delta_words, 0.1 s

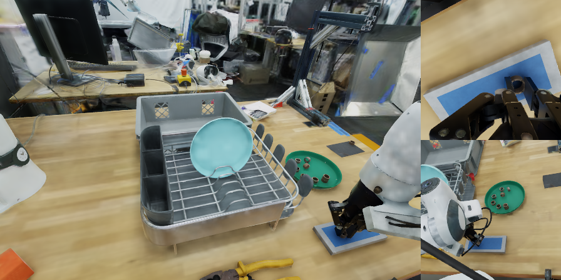R 347 449 272, -1 100 2, -98 -1 17, 19. Camera 480, 3 58 81, 100 -5 0

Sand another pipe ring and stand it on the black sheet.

R right 43 up 3 away 7 tipnear 1 ccw 1 tipright 1 close 19
